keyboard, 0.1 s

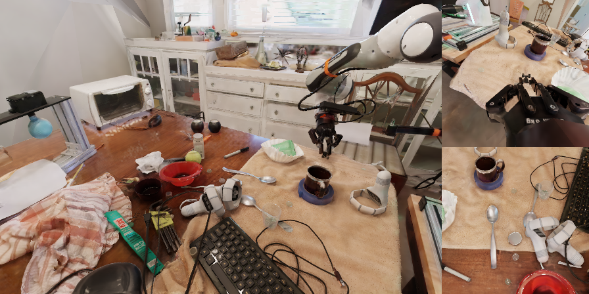R 412 463 722, -21 54 -82, -97 -18 13, 25. Camera 512, -1 52 86, 100 1 0

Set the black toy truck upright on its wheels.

> i2 q5 j8 x24
